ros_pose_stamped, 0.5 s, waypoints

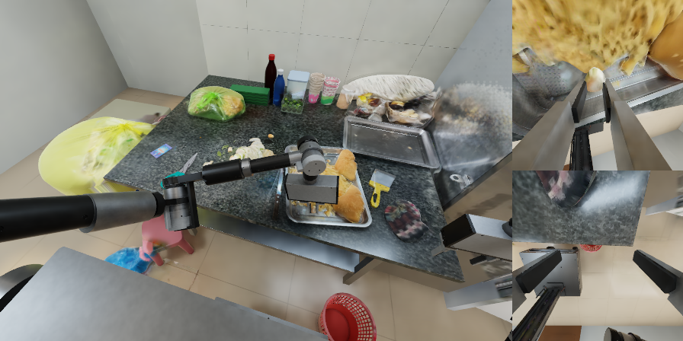R 463 -424 103, 3 -2 -100, 2 -100 2, 82. L 548 -66 28, 1 -25 -97, 0 -97 25, 16. Base. Head 16 50. Camera 141 20 658, 63 19 -75, 28 -96 0
right_pose: {position: {x: 0.4635, y: -0.4244, z: 0.1033}, orientation: {x: 1.000, y: 0.011, z: 0.016, w: 0.008}}
right_gripper: {position: 0.0820}
left_pose: {position: {x: 0.5476, y: -0.0663, z: 0.0280}, orientation: {x: 0.992, y: 0.001, z: 0.005, w: 0.125}}
left_gripper: {position: 0.0161}
base: {forward: 0.0000, left: 0.0000, turn_left: 0.000}
head: {pan: 0.278, tilt: 0.870}

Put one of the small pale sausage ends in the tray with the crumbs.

right_pose: {position: {x: 0.4633, y: -0.4244, z: 0.1035}, orientation: {x: 1.000, y: 0.011, z: 0.016, w: 0.008}}
left_pose: {position: {x: 0.5477, y: -0.0639, z: 0.0258}, orientation: {x: 0.993, y: -0.002, z: 0.007, w: 0.121}}
left_gripper: {position: 0.0373}
